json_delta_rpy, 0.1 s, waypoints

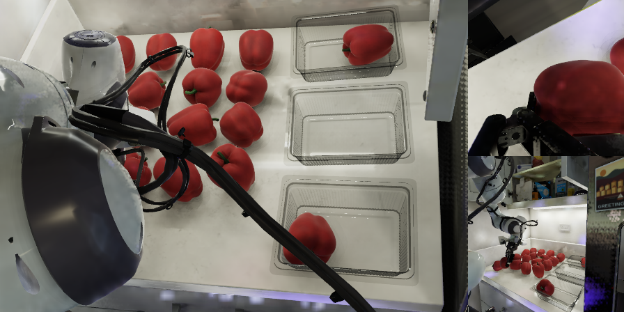R 424 201 82, -23 29 -93, 60 79 10, 79. Camera -34 -200 848, 57 18 -80, 1 -98 -21

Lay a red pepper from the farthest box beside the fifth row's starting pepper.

{"arm": {"position": {"x": -7.1, "y": 12.9, "z": -34.8}, "rotation": {"roll": 5.3, "pitch": 1.7, "yaw": -2.2}, "grip": 0.45}}
